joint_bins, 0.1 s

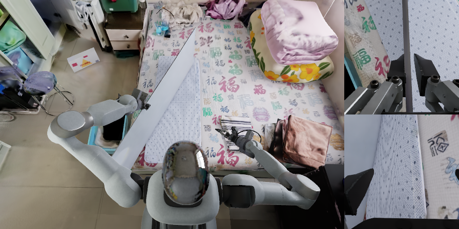R joints -55 19 -12 93 114 -17 -11, 475 -282 333, 61 56 -56, -9 -65 -75, 98. L joints -71 -47 124 -104 -123 20 -7, 574 218 526, 50 -26 -83, -43 -90 2, 14. Camera -112 26 1620, 49 3 -87, 3 -100 -1

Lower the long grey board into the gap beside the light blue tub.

128 128 128 128 128 128 128 253 134 121 124 137 124 129 129 36
